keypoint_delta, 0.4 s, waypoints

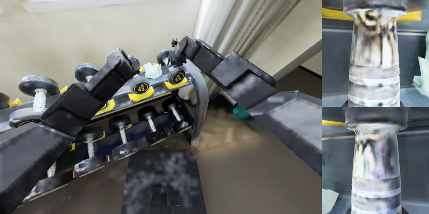R 63 363 521, -44 87 24, 87 34 36, 32. L -145 355 431, 13 85 50, 86 -35 37, 32. Base. Camera 420, 1 86 51, 100 -1 0

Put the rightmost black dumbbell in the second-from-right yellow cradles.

R502499504528510512473489489 L500500500472512488528489512 B500500500
